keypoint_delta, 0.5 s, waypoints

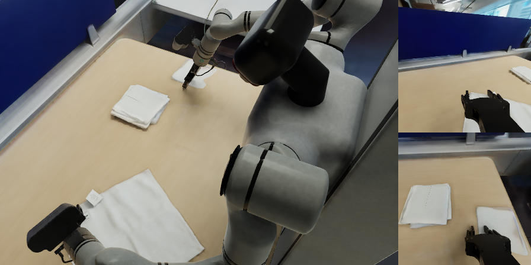R -43 859 893, -34 92 18, 46 0 89, 36. L -337 743 294, -61 57 55, 67 -1 74, 64. Camera 878, 0 80 60, 100 0 0

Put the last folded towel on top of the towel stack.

R501501500516499533483499468
